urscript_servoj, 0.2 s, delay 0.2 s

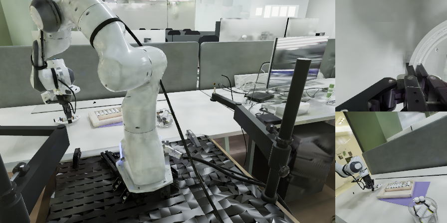R joints 44 47 -16 -102 19 147 91, 571 296 26, 1 -3 -100, 97 25 1, 3. Camera -618 106 525, 88 -29 -38, -31 -95 0
servoj([0.7707, 0.8180, -0.2857, -1.7851, 0.3301, 2.5579, 1.5918])
rq_move(246)

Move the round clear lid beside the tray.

servoj([0.7558, 0.8306, -0.2621, -1.7786, 0.3591, 2.5687, 1.5780])
rq_move(255)
